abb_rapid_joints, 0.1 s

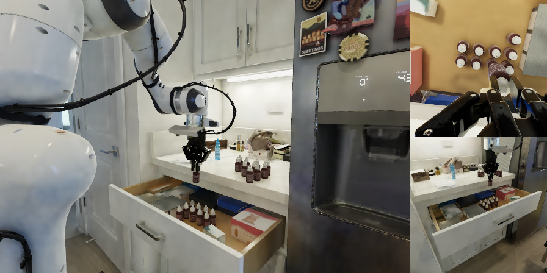R joints 2 16 -5 -111 3 128 8, 609 -21 44, -1 3 -100, 25 97 3, 19. Camera -183 -369 278, 93 36 -12, 36 -93 0
MoveAbsJ [2.4,16.4,-5.3,-111.3,3.4,127.5,8.2], vmax, fine, tool0;
g_MoveTo 19.0;

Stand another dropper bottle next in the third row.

MoveAbsJ [6.0,17.7,-5.1,-121.3,1.6,139.1,18.8], vmax, fine, tool0;
g_MoveTo 0.0;
